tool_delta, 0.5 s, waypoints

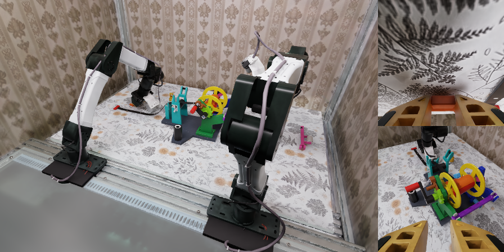R 162 327 659, -58 45 68, 76 -1 65, 21. L -271 582 1027, -43 87 25, -51 0 -86, 21. Camera 598, 0 58 82, 100 0 0

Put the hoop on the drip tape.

R500500500500500500501 L487507431500520498479
